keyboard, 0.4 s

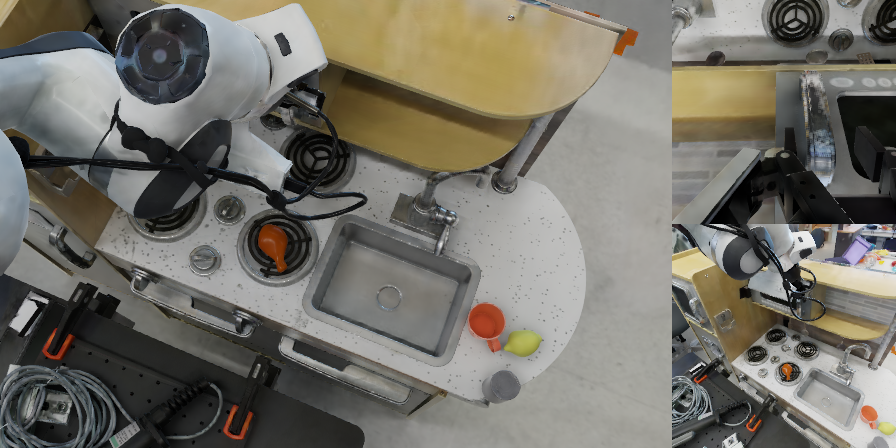R -64 722 430, 17 89 42, -93 0 38, 48. Camera 1081, 0 94 34, 100 0 0

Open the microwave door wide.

> x47
